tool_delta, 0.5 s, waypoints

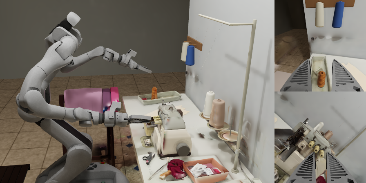R 57 711 1496, 99 9 13, 16 -68 -71, 36. L 82 636 2215, 86 43 28, 31 0 -95, 73. Camera 904, 0 34 94, 100 0 0

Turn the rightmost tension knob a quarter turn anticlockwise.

R487505505501500497501 L502501497500500500502
